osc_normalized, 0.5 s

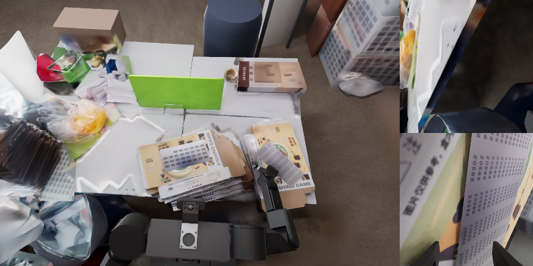R 451 -450 78, 56 -50 -67, 52 -41 75, 44. L 103 361 52, 89 18 -41, -31 -42 -85, 98. Camera -101 -35 1410, 51 2 -86, 5 -100 1

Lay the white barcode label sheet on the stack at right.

[-0.029, 0.323, 0.296, 0.045, -0.003, 0.225, 0.43, 0.000, 0.000, 0.000, 0.000, 0.000, 0.000, -1.00]
